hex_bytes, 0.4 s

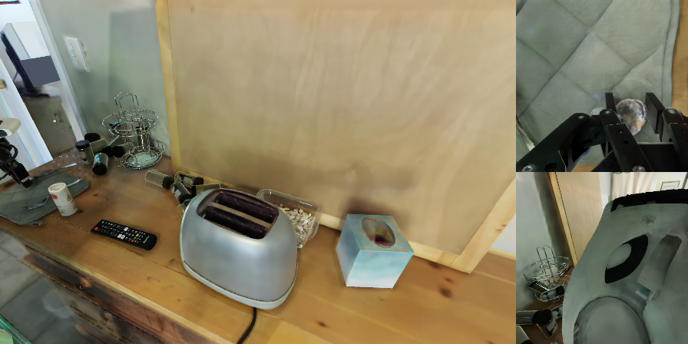R -720 517 640, 9 99 13, -89 2 46, 33. Camera 548, 3 57 82, 100 -5 0

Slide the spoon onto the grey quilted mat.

9907D97DD80579D7E3FFF
